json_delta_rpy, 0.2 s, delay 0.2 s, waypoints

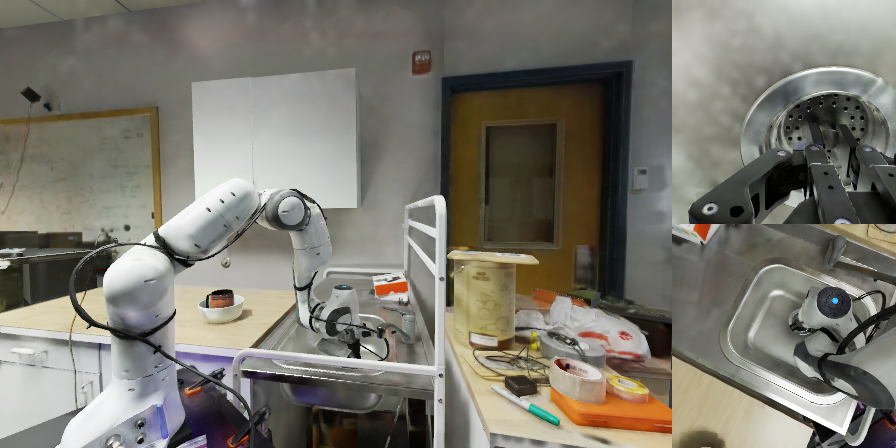R 588 -97 -162, 14 0 -99, 4 100 0, 17. Camera -138 -680 428, 74 67 -4, 67 -74 -1

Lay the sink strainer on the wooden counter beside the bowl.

{"arm": {"position": {"x": -0.8, "y": 1.6, "z": 25.0}, "rotation": {"roll": -0.2, "pitch": 0.0, "yaw": -0.1}, "grip": 0.00}}
